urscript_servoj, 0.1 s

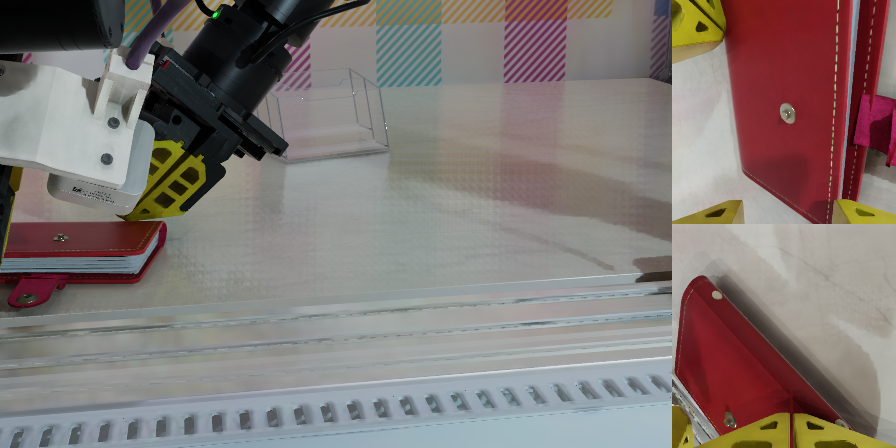R joints 57 114 63 -10 -32 47, 160 106 28, -22 63 -74, 23 -70 -67, 0. L joints -96 61 19 -46 -44 6, 102 174 45, 68 -9 -73, -71 15 -69, 31. Camera -390 60 180, 94 -14 -30, -15 -99 -1
servoj([0.9956, 1.9867, 1.0957, -0.1709, -0.5657, 0.8288]) # right
rq_move(255) # right
servoj([-1.6795, 1.0648, 0.3267, -0.8005, -0.7712, 0.1000]) # left
rq_move(170) # left

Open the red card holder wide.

servoj([0.9907, 1.9856, 1.0871, -0.1828, -0.5472, 0.8339]) # right
servoj([-1.6733, 1.0564, 0.3203, -0.7750, -0.7660, 0.1159]) # left
